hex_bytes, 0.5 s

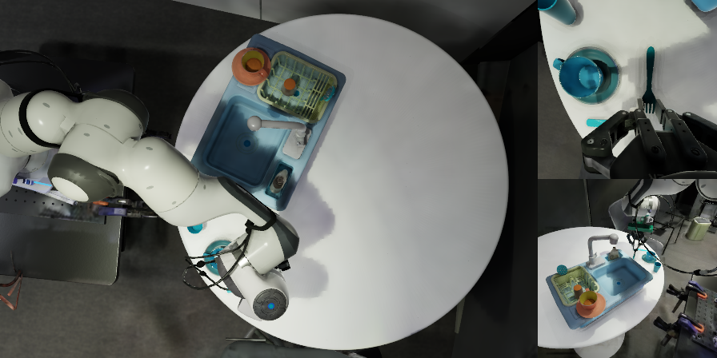R -17 1478 -112, -6 98 17, 95 0 30, 20. Camera 1516, 0 100 7, 100 0 0

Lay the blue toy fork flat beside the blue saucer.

7F57FE83E800800800FFF
